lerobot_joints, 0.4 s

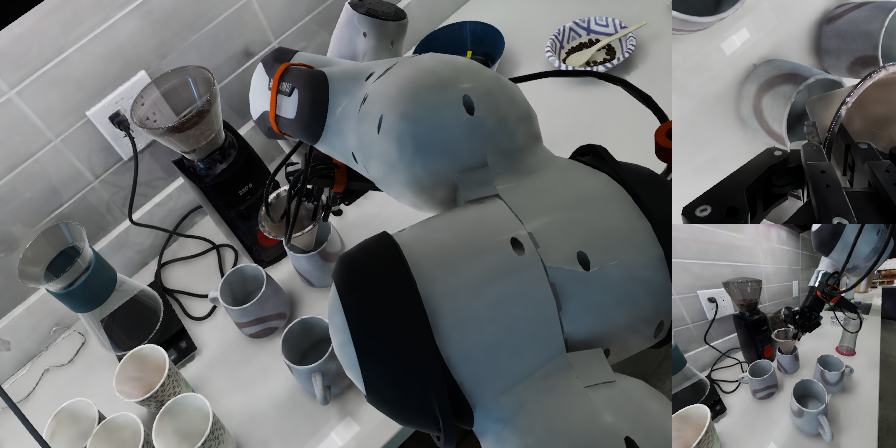R joints 4 23 27 -102 24 125 -3, 532 401 139, -19 47 -86, -28 81 51, 15. Camera -1 -1 846, 54 39 -75, 23 -92 -31
{"j1.pos": 4.0, "j2.pos": 23.3, "j3.pos": 27.0, "j4.pos": -102.2, "j5.pos": 23.5, "j6.pos": 124.7, "j7.pos": -3.1, "grip.pos": 17}

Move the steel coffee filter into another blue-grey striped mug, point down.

{"j1.pos": 5.4, "j2.pos": 25.2, "j3.pos": 26.0, "j4.pos": -103.1, "j5.pos": 21.4, "j6.pos": 128.7, "j7.pos": -3.1, "grip.pos": 0}
